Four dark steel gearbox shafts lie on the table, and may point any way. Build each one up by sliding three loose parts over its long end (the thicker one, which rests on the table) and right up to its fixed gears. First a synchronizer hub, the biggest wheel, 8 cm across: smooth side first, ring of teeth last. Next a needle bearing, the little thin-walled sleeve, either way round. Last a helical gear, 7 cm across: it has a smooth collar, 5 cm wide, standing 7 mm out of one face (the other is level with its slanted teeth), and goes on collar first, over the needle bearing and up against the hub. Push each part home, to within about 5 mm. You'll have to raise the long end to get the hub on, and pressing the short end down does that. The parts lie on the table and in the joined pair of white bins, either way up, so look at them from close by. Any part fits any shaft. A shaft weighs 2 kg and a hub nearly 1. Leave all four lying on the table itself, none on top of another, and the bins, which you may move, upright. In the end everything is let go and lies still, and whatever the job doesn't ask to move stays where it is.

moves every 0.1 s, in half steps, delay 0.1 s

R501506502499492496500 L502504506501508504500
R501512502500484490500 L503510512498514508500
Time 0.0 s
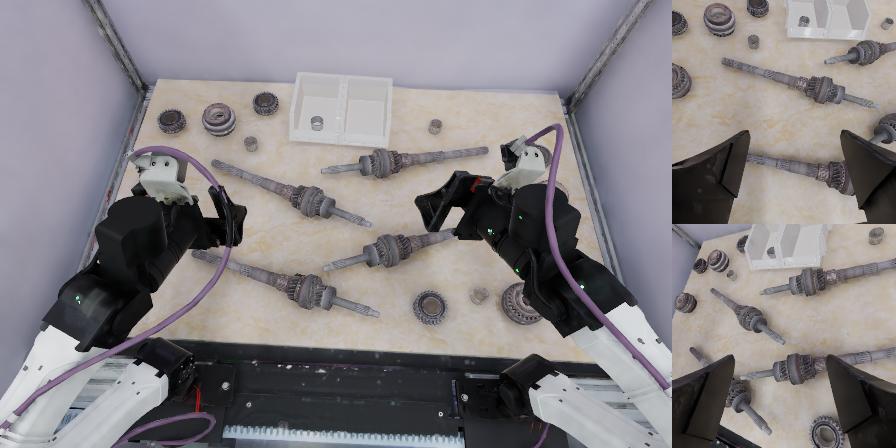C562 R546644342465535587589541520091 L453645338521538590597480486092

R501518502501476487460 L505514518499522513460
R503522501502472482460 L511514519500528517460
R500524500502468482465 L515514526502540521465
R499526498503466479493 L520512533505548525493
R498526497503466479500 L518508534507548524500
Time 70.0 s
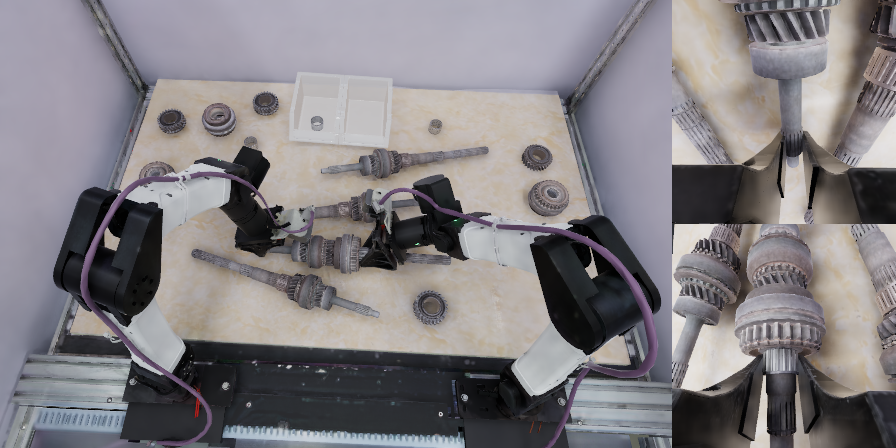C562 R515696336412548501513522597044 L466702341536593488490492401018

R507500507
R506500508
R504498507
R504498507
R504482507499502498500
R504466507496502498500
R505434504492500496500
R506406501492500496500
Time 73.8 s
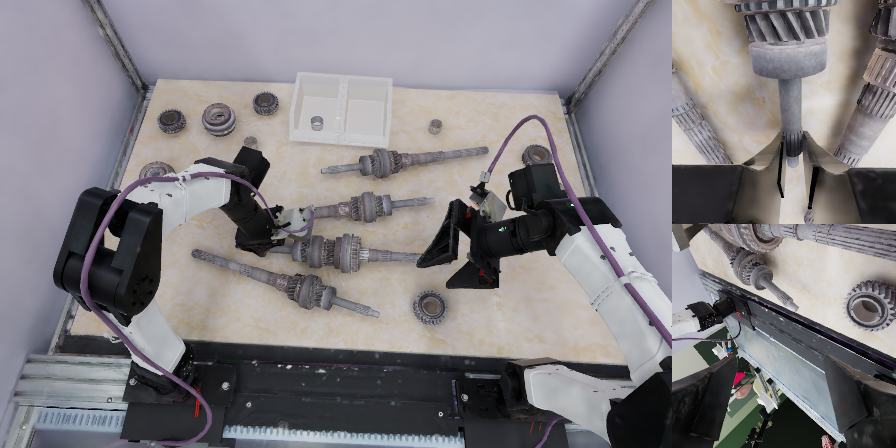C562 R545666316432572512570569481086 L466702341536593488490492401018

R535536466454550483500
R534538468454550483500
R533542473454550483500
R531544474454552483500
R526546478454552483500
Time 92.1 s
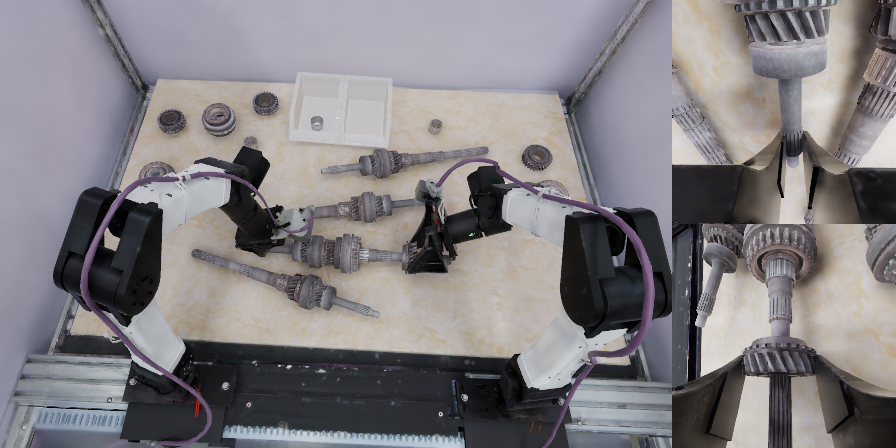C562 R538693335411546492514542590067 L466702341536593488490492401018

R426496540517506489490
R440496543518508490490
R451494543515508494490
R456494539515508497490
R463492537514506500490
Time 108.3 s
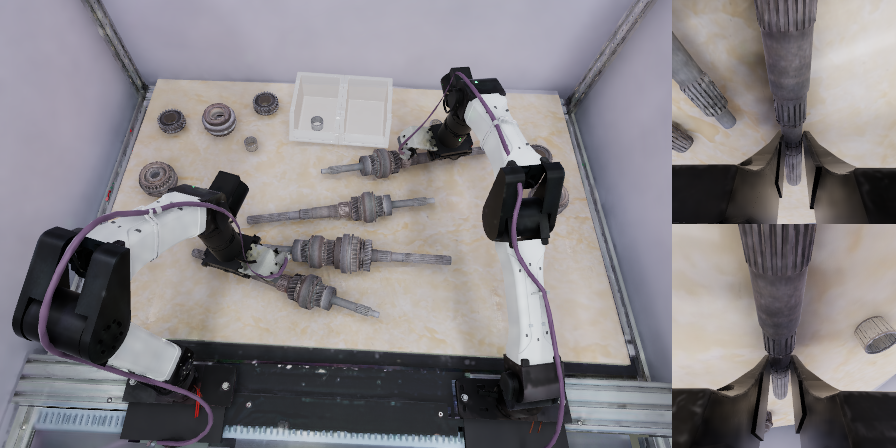C562 R573704408493598516477483596020 L448703332515599494466499406020

R500500500500500500480 L499500503500500500480
R500500500500500500480 L499500503500500500480
R494494494500504500490 L507494500
R490488490500506500490 L515488497
R488484486500510500490 L519484497
R488480482500512500490 L521480495
R482478481500512500490 L525478495
R479474480503516501490 L533474495
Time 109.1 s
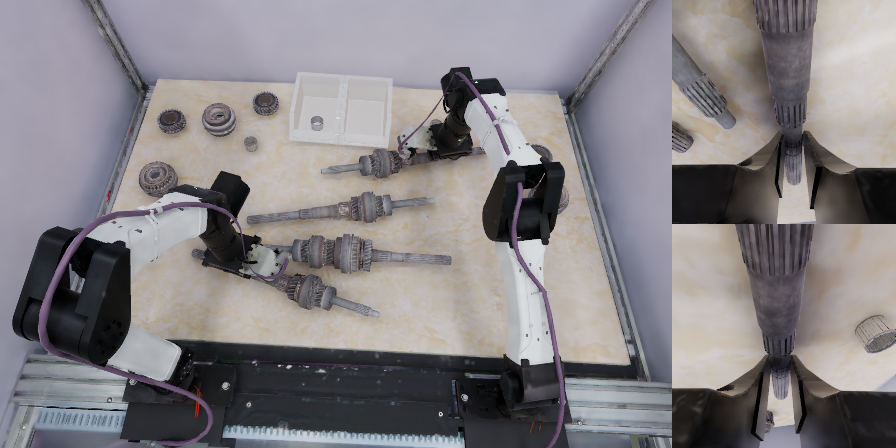C562 R574704407494598516479483596020 L448703332514599494466499406021

R474472479503516501490 L540472495499500496490
R470472477503518501490 L544472494500500493490
R461472478504516502490 L550476492499502491490
R454472475504516502490 L555478492499500491490
R446472474505516504490 L561478490498502489490
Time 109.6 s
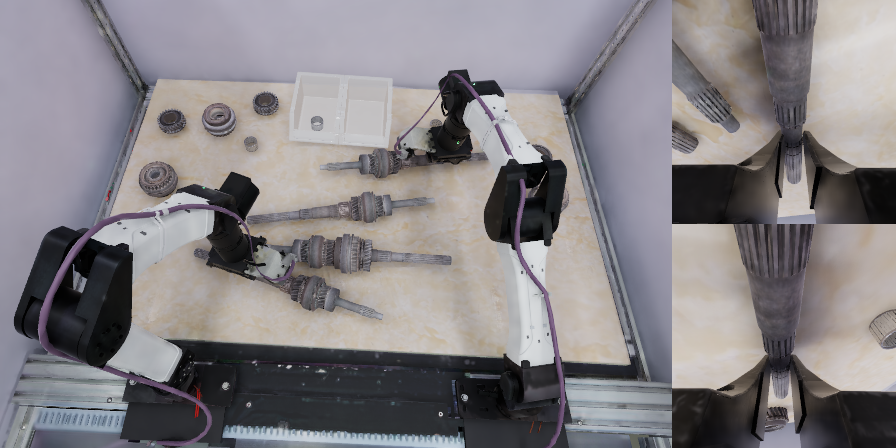C562 R574704403497599515487485598020 L451702331510599495465499406021

R439472474505514504490 L563480489498500489490
R430472475506514506490 L564480488498500487490
R423472475507512507490 L563480486498498487490
R418472476506510508490 L563480486498498487490
R417472477507510510490 L564480488498498487490
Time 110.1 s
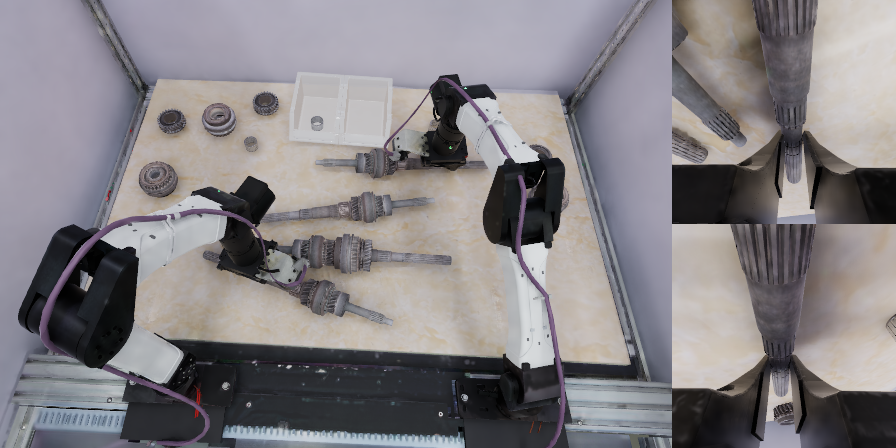C562 R571704399501599514496486599020 L456701329509599494464498407021

R415472478507508510490 L567482488500498486490
R417472477507510510490 L567482488500498486490
R418472478508508512490 L569480487500498486490
R418474478508508512490 L569480487500498486490
R417474481506508513490 L570480489500496486490
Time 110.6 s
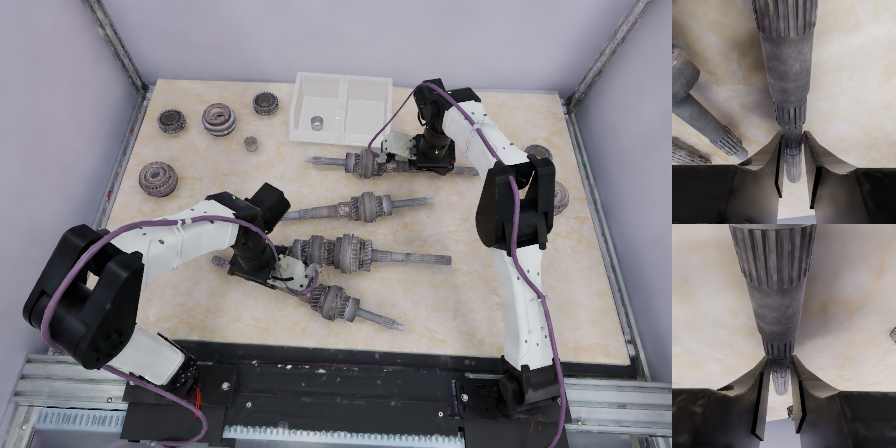C562 R565704396504599514503486599020 L461702326508599494465497406021

R416472482506508513490 L570480489502496484490
R414472483506506513490 L570480489502494484490
R413472486508506512490 L569480487502492484490
R414472488508506512490 L569480485502492484490
R417472491508504512490 L570480486500492483490
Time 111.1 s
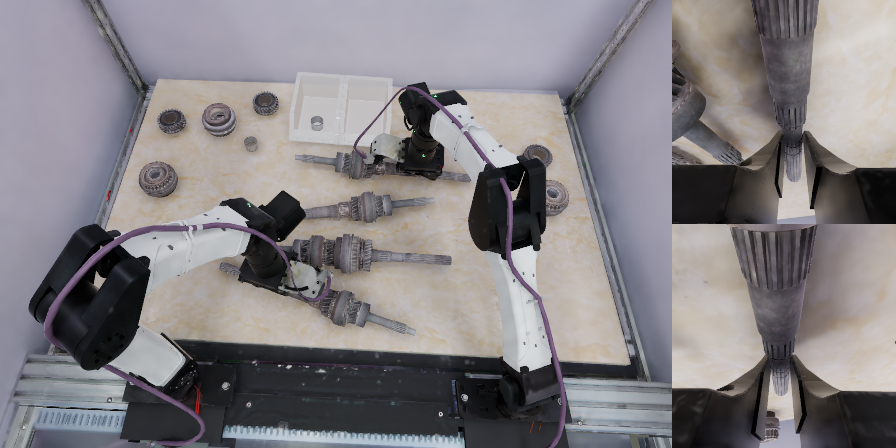C562 R558704392504599513509487599020 L466702323507600493467496406021

R417472496510504510490 L572480485502492482490
R419474502511504512490 L573480487502490482490
R418482504511504512490 L575480486502488482490
R420488506511504512490 L576480484504488481490
R421494508511502512490 L576480484504486481490
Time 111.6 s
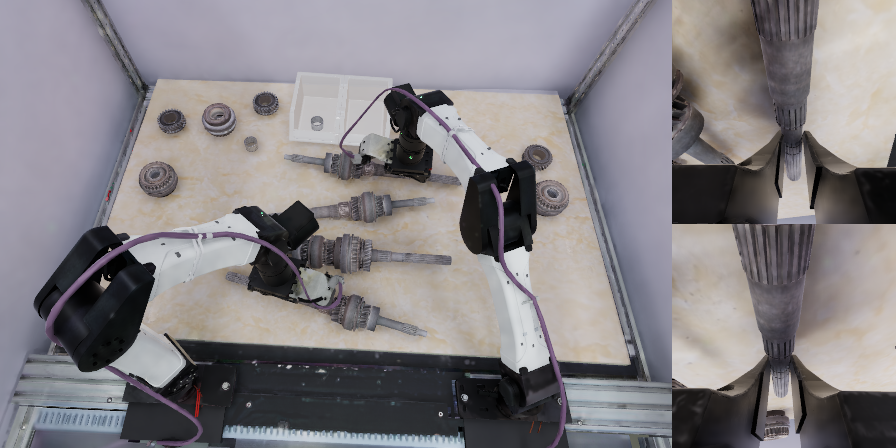C562 R552703390505599512512487598020 L470702318506600493472495404021

R419498509511500512490 L579478485504486481490
R429496509511498512490 L579478485505484479490
R439494510510498510490 L581478484505482479490
R446492510510498510490 L584478484507480478490
R449490510510496510490 L586478485508478476490
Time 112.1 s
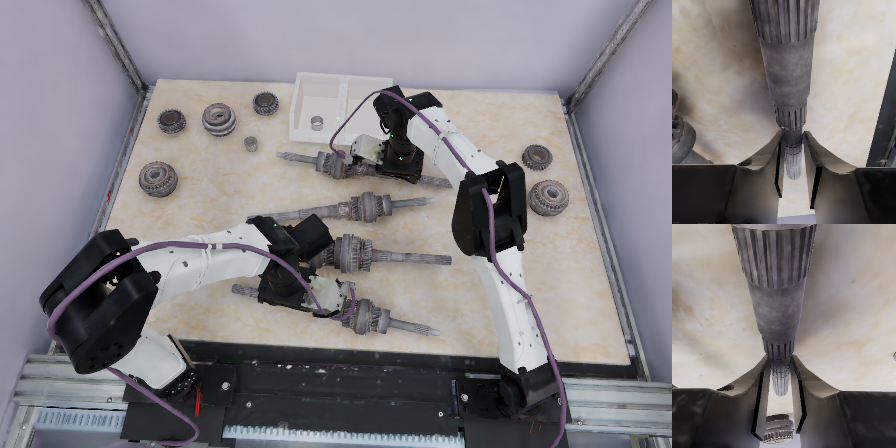C562 R548704390505599513514487598020 L475702313505600494479495402021

R451490509511496509490 L588482487508476476490
R451490509511496509490 L587484489508476476490
R452490511511496509490 L585486493509478474490
R459492511510496510490 L578486498509482474490
R472492512508498509490 L575486500509488474490
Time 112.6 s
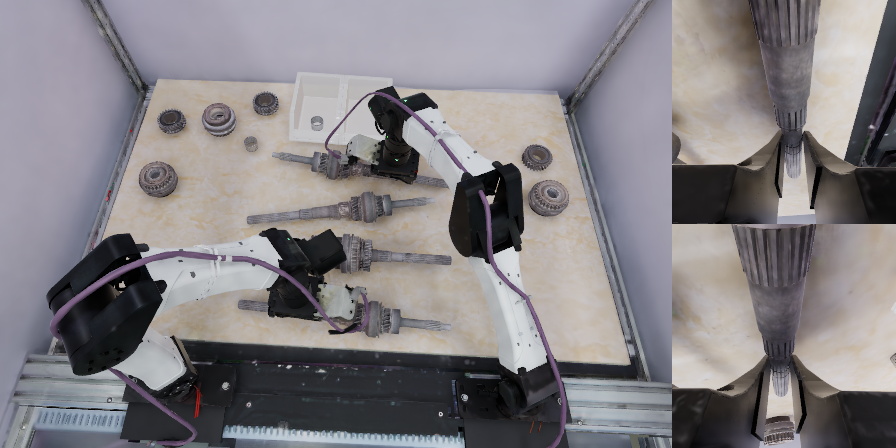C562 R544704390504599514513485598020 L479702308505600494489495401021

R487492509504500507490 L572488502508492476490
R501492509 L570490501508494476490
R512492507 L569492499509496477490
R512492507 L566490501509496477490
R511492505 L564490502508498476490
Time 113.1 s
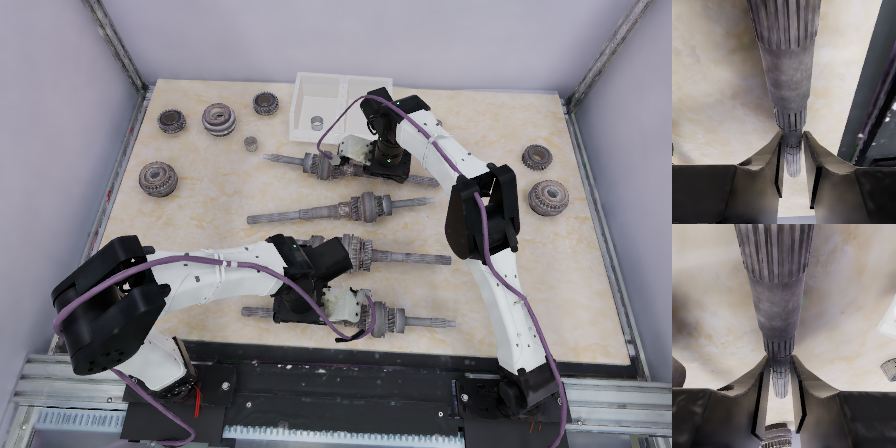C562 R540704391501599516512484598020 L480703306505600495493496400021

R511492505 L562488506506498477490
R511492505 L561488507506500477490
R511492505 L561490507506500477490
R509492506 L561488507506500477490
R509494506 L559490508506500477490
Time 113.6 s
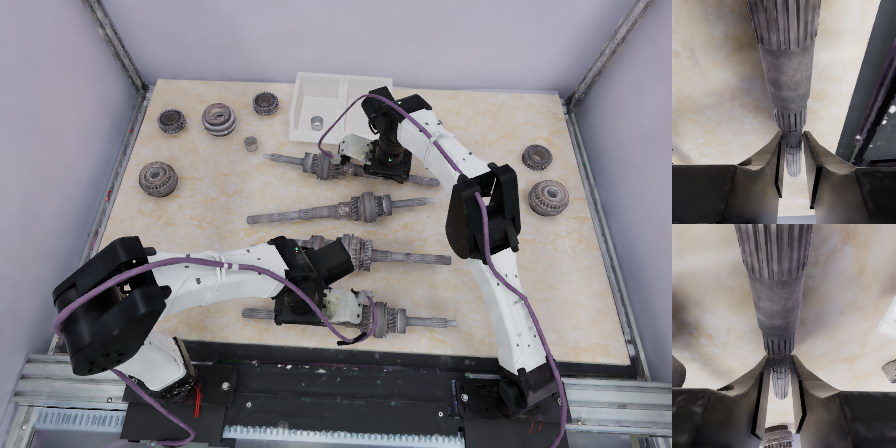C562 R540704391499599516512484598020 L481703305505600496494496400021

R508494504 L556490511506500477490
R508496504 L549490512504500478490
R508498504 L545490513504500481490
R508496504 L539490512504500481490
R505498504 L532490512503500483490
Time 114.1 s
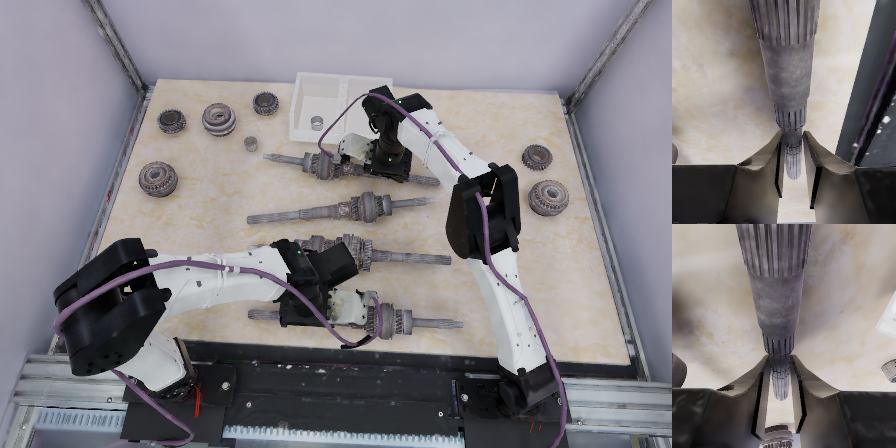C562 R540703391499599516512485598020 L485703305509600497494498400021

R505498504 L524492510504500488490
R505498504 L511492509503500493490
R505498504 L499492506
R504498502 L491494504
R504498502 L487494502
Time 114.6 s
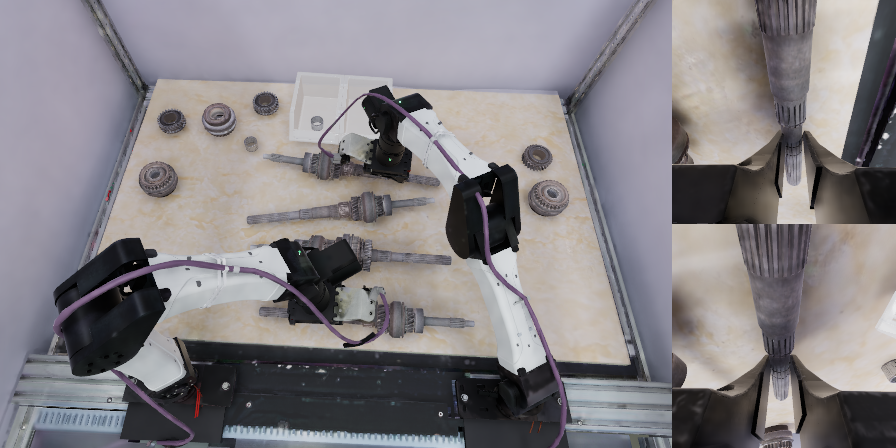C562 R540703391499599516512485598020 L490702306517599498493499400021

R504498502 L487494502
R504498502 L487494502
L487494502
L488496501
L488496501
L489500498500500507490
L489502498500500507490
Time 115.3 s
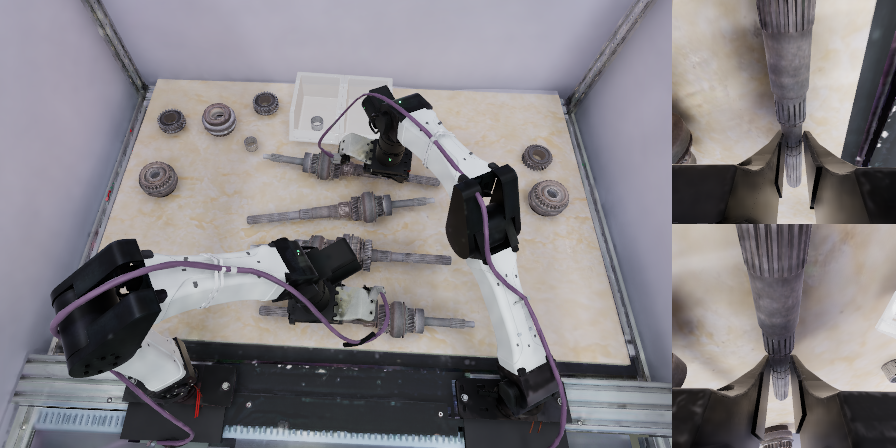C562 R540703391499599516512485598020 L490701306518598498493499400021

L489504498500500507490
L487506499500500507490
L487506499
R501498502502500499528 L487506499501500504528
R501498502502500499528 L487506499501498504528
R501498502502500499527 L487506499501498504527
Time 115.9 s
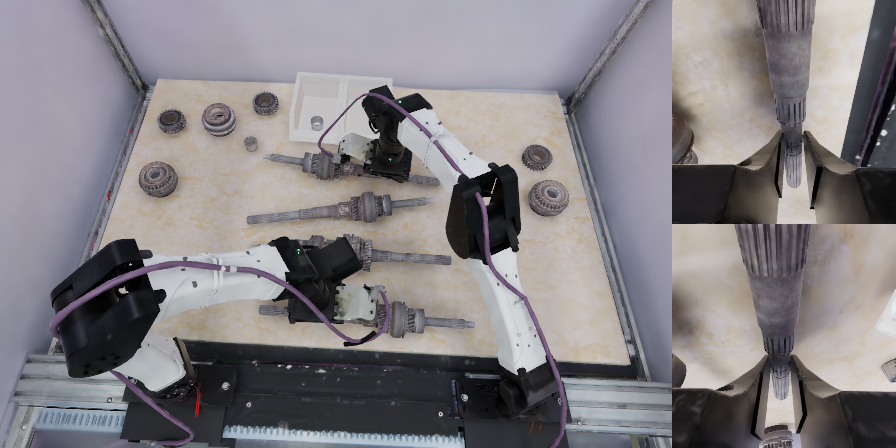C562 R540703392499598518513482598033 L490700307518598499493500400033

R503506483493498500500 L482512495498500508500
R503512476487498499500 L480516492497500509500
R503514476487498499500 L482516491497500509500
R503514476487498499500 L482516491494500509500
R504504478490498500500 L483504490494500509500
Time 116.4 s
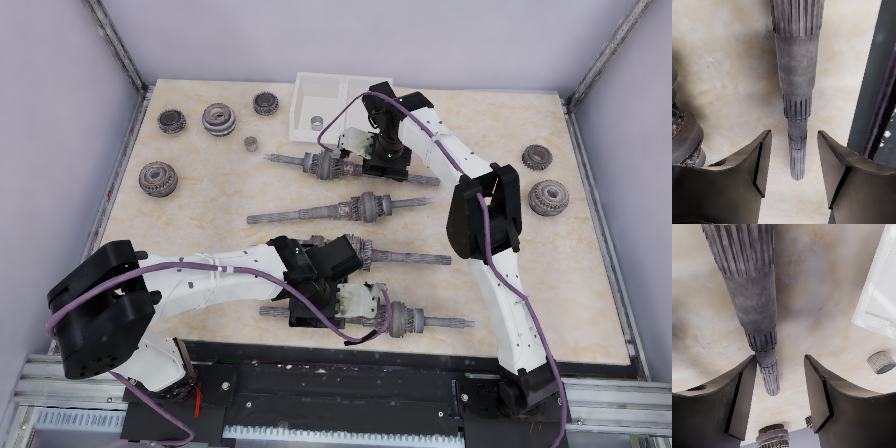C562 R540701394499598521513479597048 L491700308519598501493502400048

R504492481494498499500 L483494490494500509500
R502482484498498501500 L486484490496500508500
R501476487501498502500 L493474493
R499474488502498503500 L499464498
R499480491 L506456501
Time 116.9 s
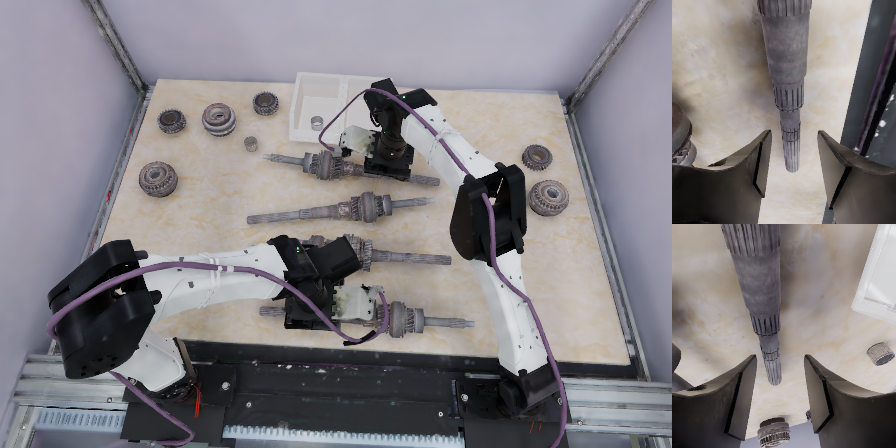C562 R541697392499598522514478597048 L488699306514599498493499400048

R526462485495496496500 L497434528502504496500
R551440480492496491500 L488412554502506496500
R577436474488496486500 L482418577504510495500
R590434475490494485500 L477436583505512497500
R595444472489492483500 L474460576502516499500
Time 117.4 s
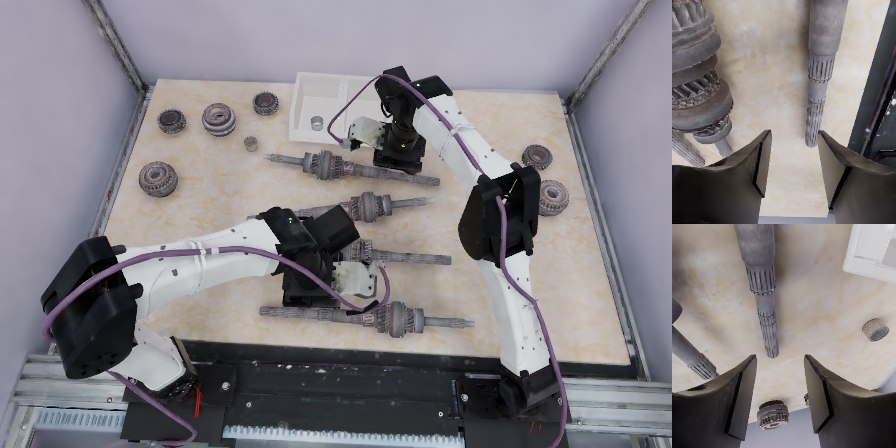C562 R547688391500598521514479597048 L488688316516599501495502400048

R570470475488492486500 L481478547498518501500
R570486475487490485500 L487484552497516499500
R572496475484490484500 L489490558497516499500
R586496473485490481500 L489488573498516497500
R572496478487492485500 L494490559498514497500
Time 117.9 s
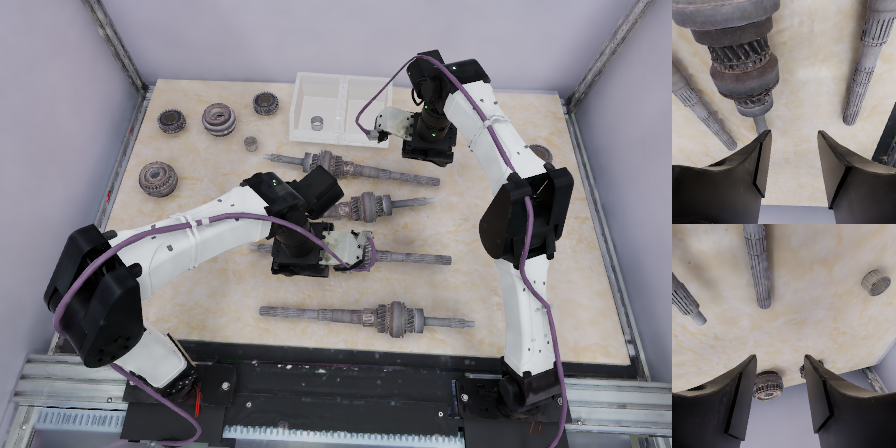C562 R561679389505598520512480597048 L483684329515599503490505401048

R576496477487492485500 L496492558498512494500
R578498479487492485500 L496494558497512495500
R590502475485492481500 L494492574498510494500
R569508477487492485500 L496494558498508494500
R575510478487494485500 L494498555497508495500
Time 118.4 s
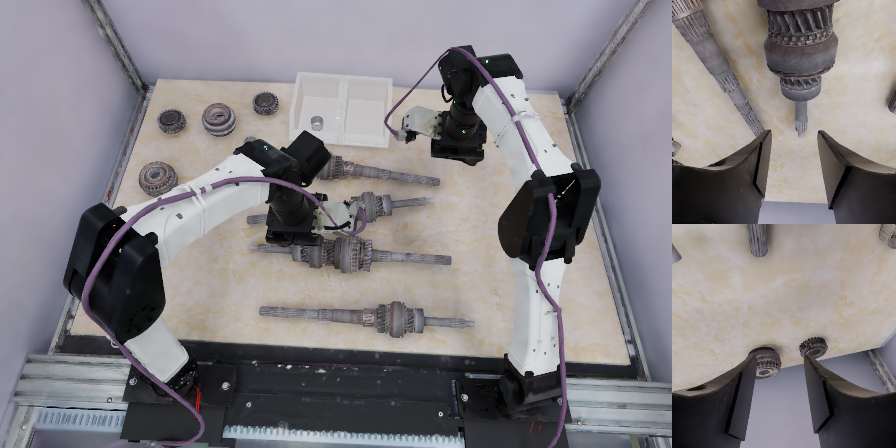C562 R578675387512598516511482598048 L479682346516599505489507401048

R576510480487492485500 L494498555496510493500
R587510482487492485500 L495496571496510493500
R569512485488494486500 L497500555496508493500
R575514486488494486540 L494500555496508493500
R575518486490494485540 L494500552496510493500
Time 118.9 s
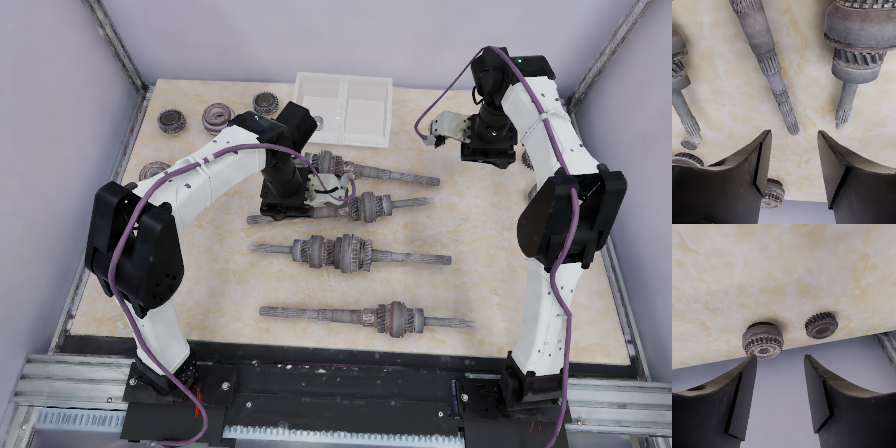C562 R591675385517598513511485598053 L476682357516598506489508401048

R585522483489492483533 L496498568496510493500
R565520490491492487505 L497502553496508493500
R574522496493494486500 L490504550494506494500
R574528498494494485500 L491504547492508496500
R585536493492494484500 L492498563493508493500
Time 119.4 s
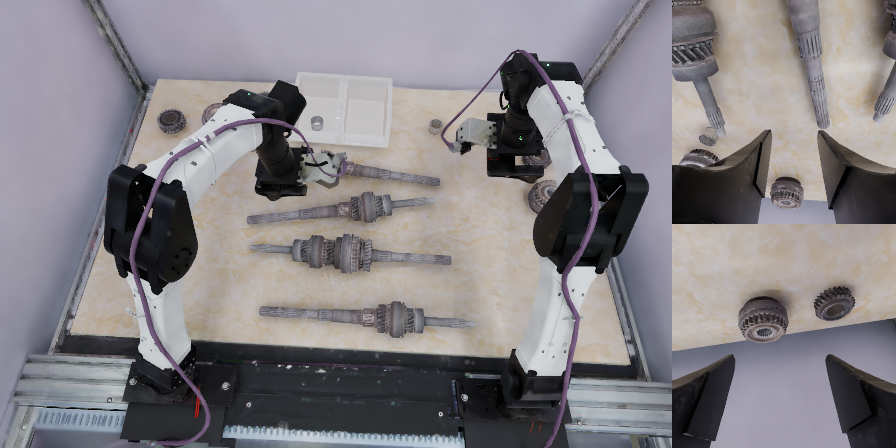C562 R606676382523597509510488599090 L472682370516598506487508401048

R567532496493494486500 L498502547493508493500
R571534498493494486500 L496506537494506494500
R571540498493494486500 L500504529496506493500
R579552492492494484500 L505498540499506491500
R563544493491494487500 L510500532500506490500
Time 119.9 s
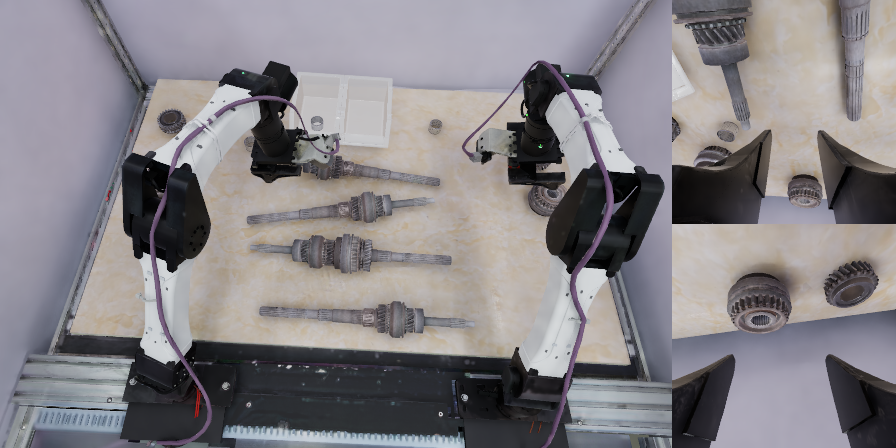C562 R618681380529596507510490599090 L470682381517598507487509401048

R566550494493498486500 L507504532499506491500
R564552498494500487500 L502504535499504491500
R566566494493500486500 L506502544502504492500
R557566491490500490500 L506504534502504492500
R540572488486498490500 L505516525497504492500
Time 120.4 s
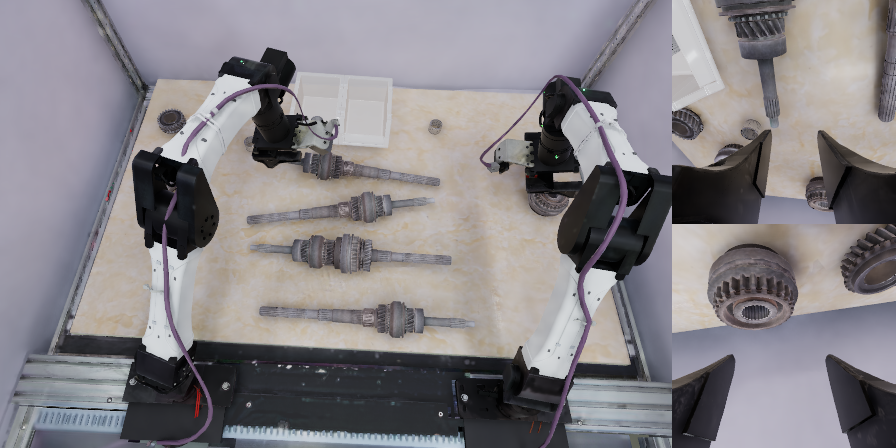C562 R632686378535594506513489599090 L470682391519597511487514402048

R518576488484496494500 L505520521496504493500
R504582488481494496500 L505524525497504492500
R502584484479496497500 L502526521496504493500
R500582486479496497500 L503522515496504493500
R499576484479496497500 L507514514497504492500
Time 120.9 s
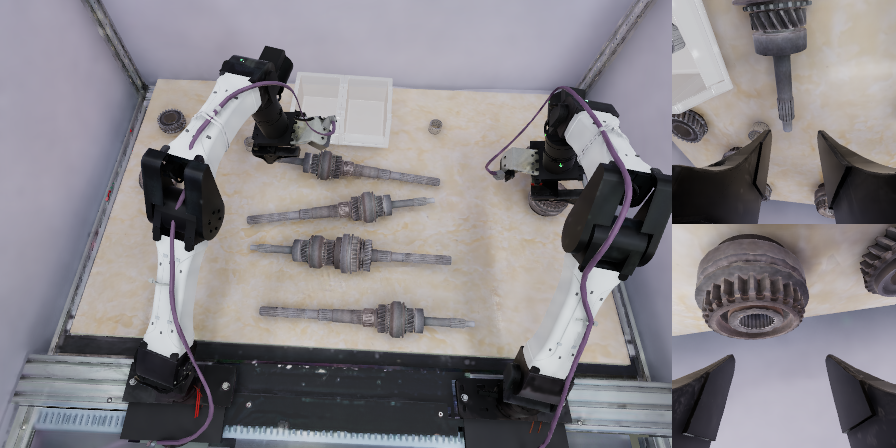C562 R634691377536593504514491599090 L469686395519598511487514402048

R498572482482496498500 L508512512497504492500
R498570482482496498500 L508514509497504492500
R499570481482496498500 L508514509497502492500
R499566484482496498500 L508514509497502492500
R499562484482496498500 L510510508497502492500
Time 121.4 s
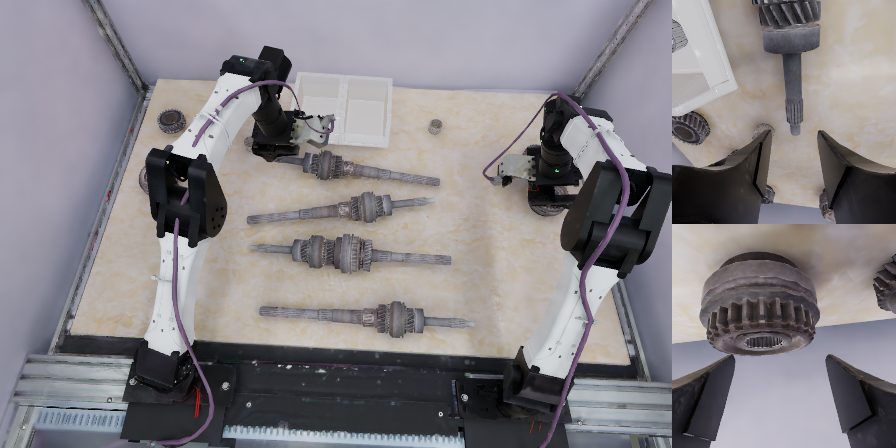C562 R634694376537593502514493599090 L468688397519597512487514402048

R497560485482494498500 L511506505497504492500
R497556485482494498500 L510504500497504492500
R497554485483494500500 L509504496497504492500
R497554485483496500500 L509504496497504492500
R497554485483496500500 L509506496496504493500
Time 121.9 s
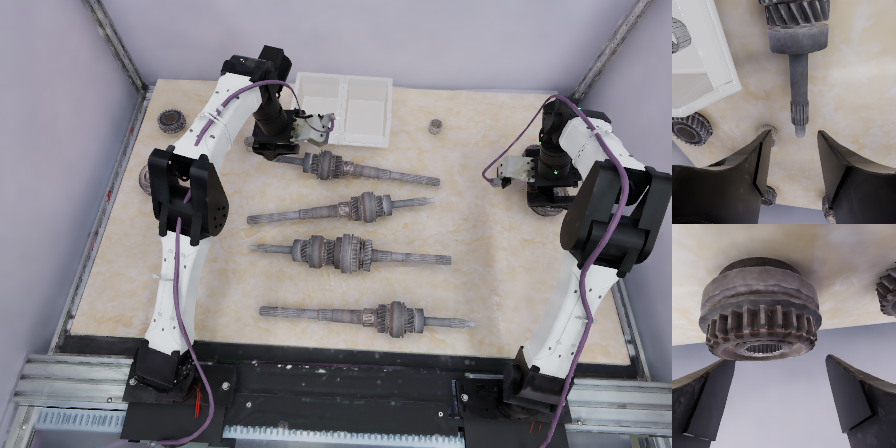C562 R634696376537593501513494599090 L468688399520597512487515402048

R497548485484496498500 L508504497496502493500
R499532488489496498500 L505504497
R501508497 L503504498
R501492504
R499490506
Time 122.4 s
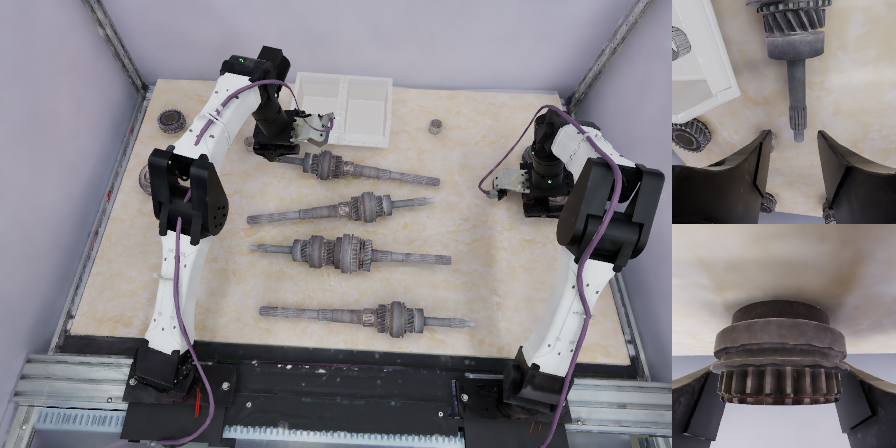C562 R635703373537593494512501599090 L469689398523597510486514402048

R498492504
R498492504
R498492504
R498492504
R498494504
R499492503
R499494503
R501494502
R501494502
R488494501 L500510500
R476496500501502502500 L500522500497498502500
R476496500 L498522501
R472498497 L497530499494498502500
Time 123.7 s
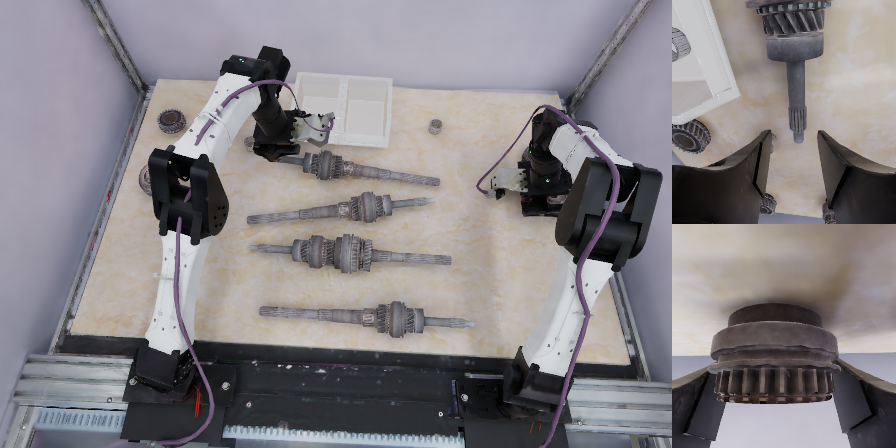C562 R633703375538592495510501599090 L469689398523597509486513402048

R474500494501506502500 L497528499494498502500
R476500492501508502500 L498522501
R478500493501506502500 L498512501
R478500493 L497510499498496501500
R480502492 L497514499
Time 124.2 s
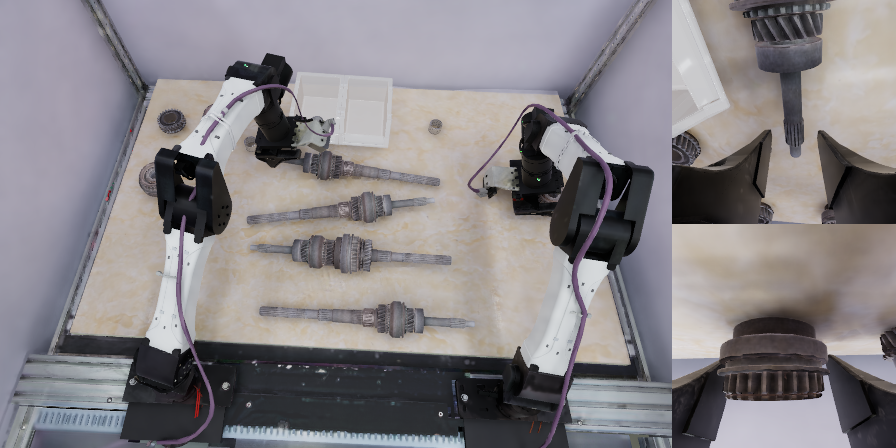C562 R629703375538592496510500599091 L469694398522597506486510401048

R478502493 L497518499497496502500
R477504494 L497524502
R478504493 L497524499
R483504492 L497516502
R490504492 L497504502
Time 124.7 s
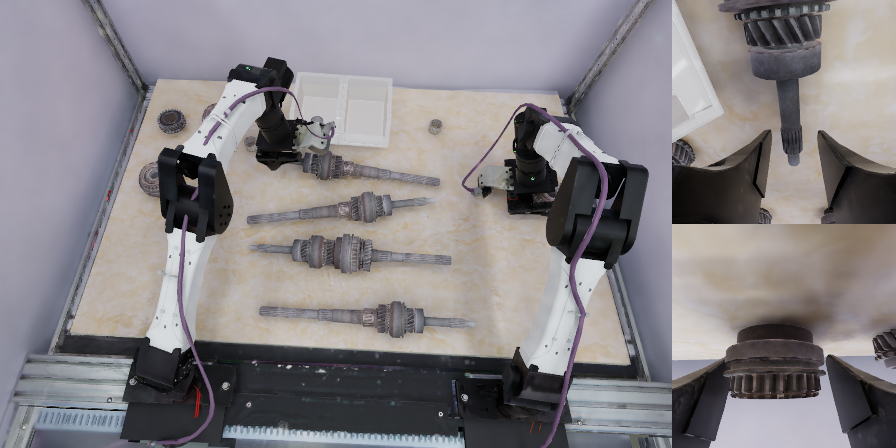C562 R626703376538592496510500599091 L469697397522598504486508401048

R494504492 L497502502
R494504492 L498502504
R494504492 L498502504
R494504492 L497502502
R496504491
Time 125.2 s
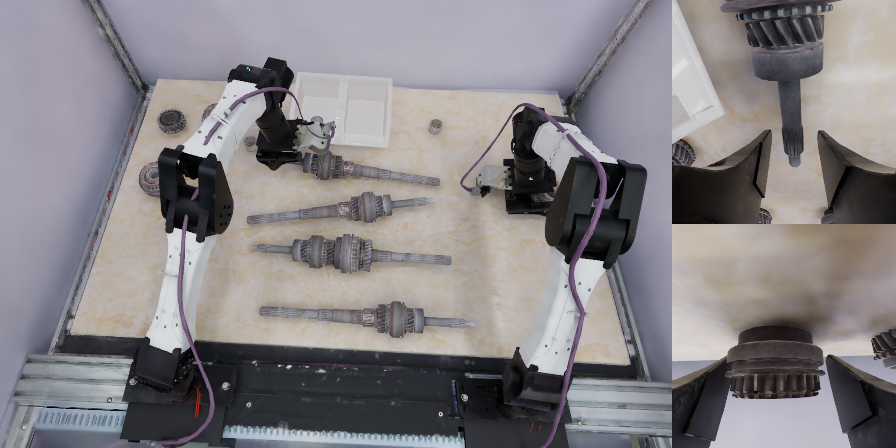C562 R626703376538592496511499599091 L469697398522597505486508401048

R497504492 L497502499
R497502492 L496502498
R498500497 L495502496
L495502496
L495502496
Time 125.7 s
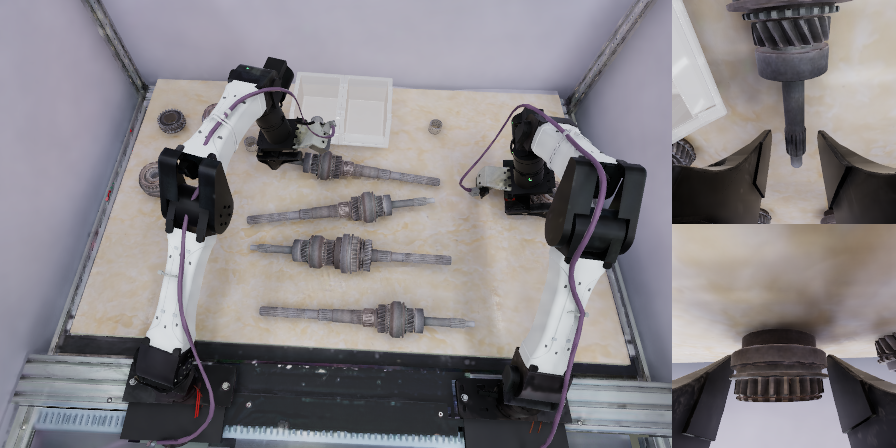C562 R625704375538593496512500599091 L469697398522597506488508401048

hold
hold
L500494500
L501494502
L501494502
R501498502500498500474 L501494502500500500460
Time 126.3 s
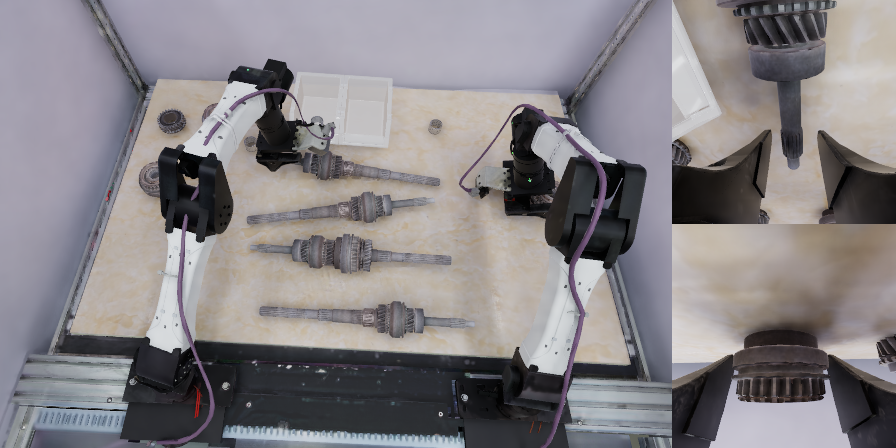C562 R625704375537593495512500599091 L469698398521598505488507401048

R500498500500498500474 L501494502500500500460
R500498500500498500481 L501494502500500500463
R502498499499498498482 L501494502500502500483
R502498499500498500482 L502494503502502499483
R502498499500498500482 L502494503502502499483
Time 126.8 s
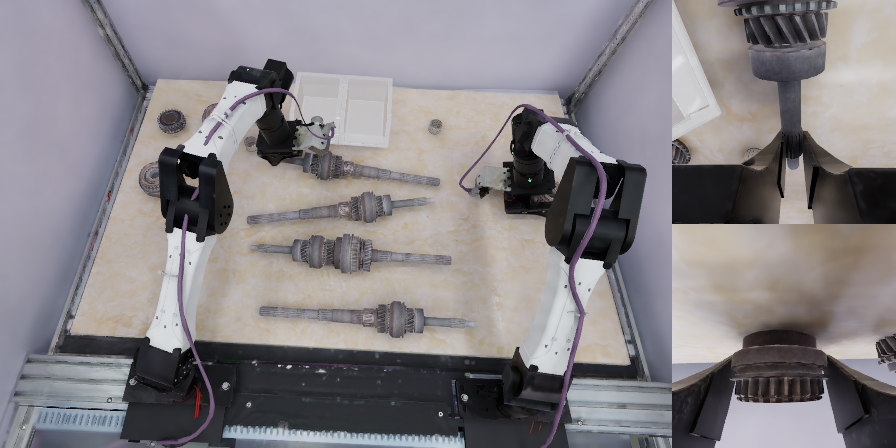C562 R625704375537593495512500599083 L469698398521598505488507401018

R501484497 L501504504501502487490
R499470496497500499490 L496514505499502477490
R501454494 L495522503498502468490
R500440493496500501490 L494528499497502463490
R500426490494500499490 L496522498497502471490
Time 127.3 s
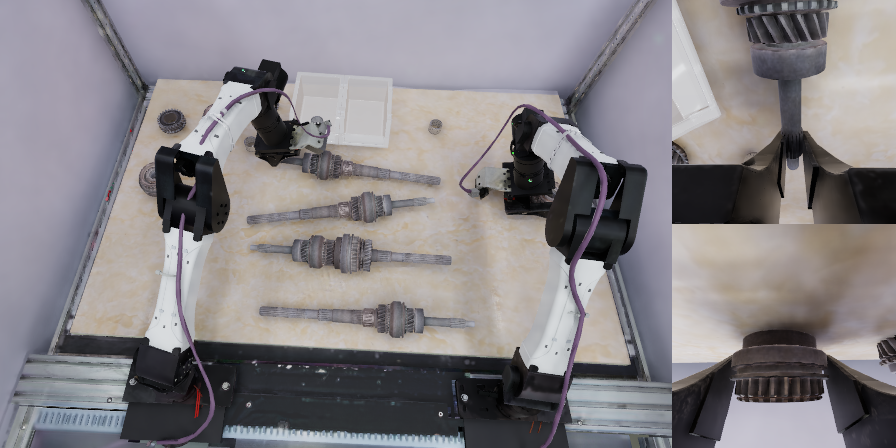C562 R624703373535593493512503599083 L468700398530595503489507401018

R504414492 L499512498498502479490
R507400503502500496490 L499514498499500488490
R506390515509498496490 L496514498500500493490
R497382531518498505490 L496514498498500494490
R487382538523496513490 L496514498
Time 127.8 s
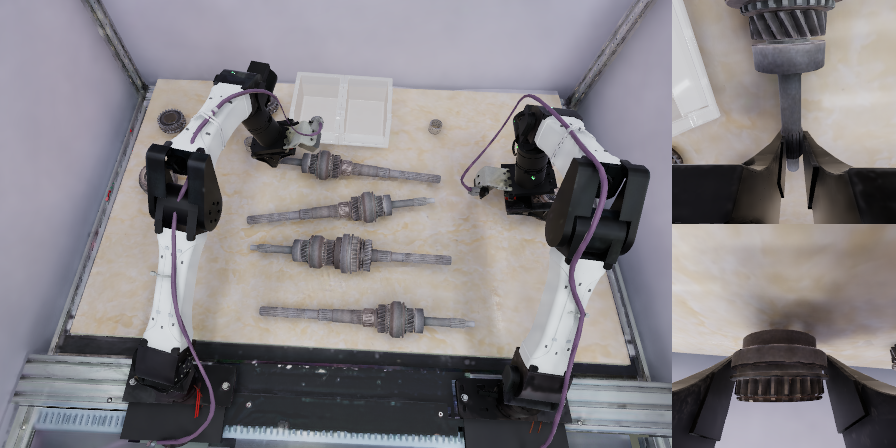C562 R621699371527595487511510599083 L468699398536593503489508401018

R471392536525494522490 L496514498
R463402535526494528490 L496514498
R455412533526492535490 L496514498
R450420534529492539490 L496514498
R445422540531492542490 L496514498
